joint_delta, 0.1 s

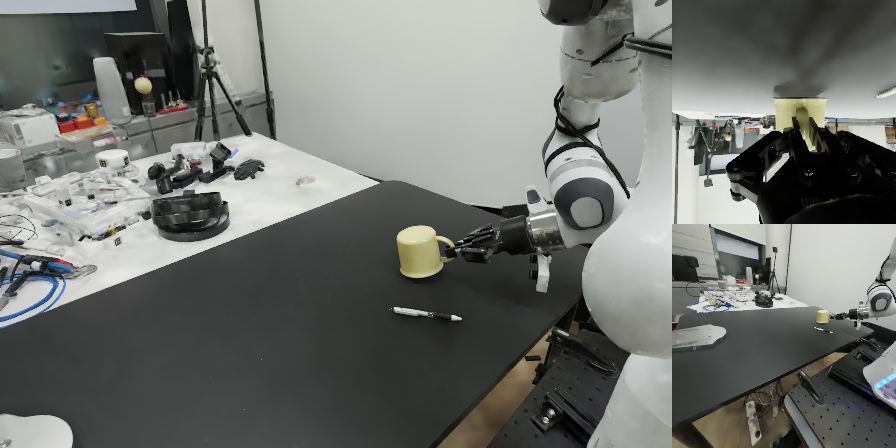R joints -37 34 -22 -130 95 109 -158, 433 -325 67, 81 34 -47, -39 92 -1, 17. Camera 27 419 559, 63 -62 -47, -70 -72 0

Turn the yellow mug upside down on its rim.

R503533495523473511501483
